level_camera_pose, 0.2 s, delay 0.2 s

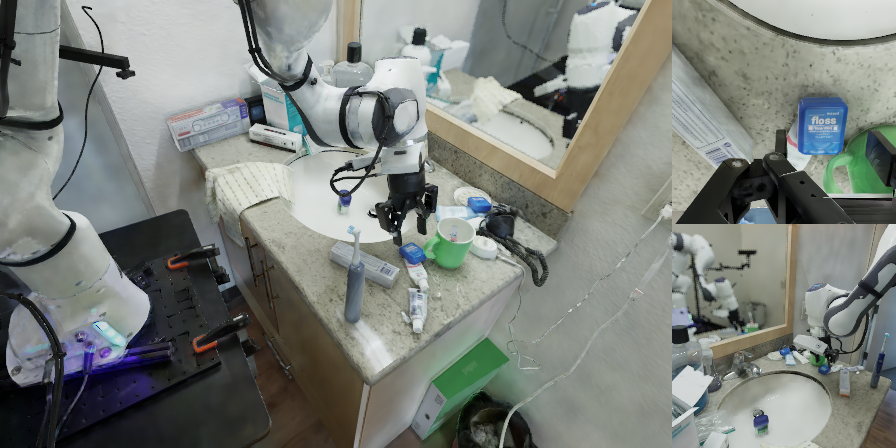R 166 554 537, 18 94 -29, 86 0 51, 62. Camera 606, 1 70 72, 100 -2 0
R542639384518594471586500551062

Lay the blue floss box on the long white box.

R541638385517594471586500551062
